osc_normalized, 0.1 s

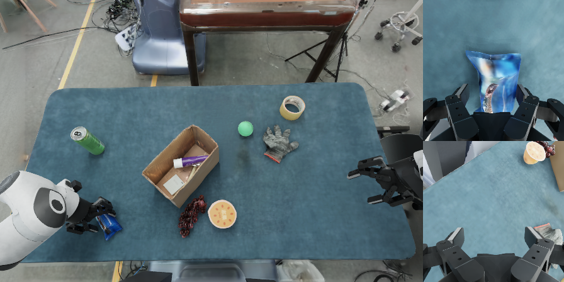R 391 -442 182, -15 53 -83, 66 68 32, 85. L 265 364 24, -17 -33 -93, 69 -72 13, 67. Camera 225 -29 847, 40 4 -91, 6 -100 -2

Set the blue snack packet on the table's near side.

[0.000, 0.000, 0.000, 0.000, 0.000, 0.000, -1.00, 0.001, -0.002, 0.002, -0.004, 0.000, 0.002, 0.40]
